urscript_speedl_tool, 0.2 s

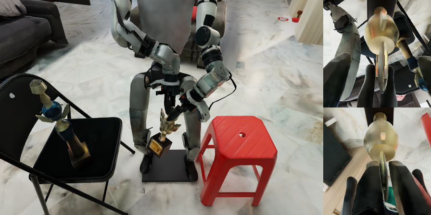R 28 516 537, -2 88 -47, 68 35 64, 10. L 47 517 518, -55 83 5, -54 -31 -79, 75. Camera 798, -1 68 73, 100 1 0

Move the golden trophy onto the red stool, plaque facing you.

speedl(in_tool([0.000, 0.000, 0.000, 0.00, 0.00, 0.00]), a=5) # right
rq_move(255) # right
speedl(in_tool([0.000, 0.000, 0.000, 0.02, -0.01, 0.02]), a=5) # left
rq_move(140) # left
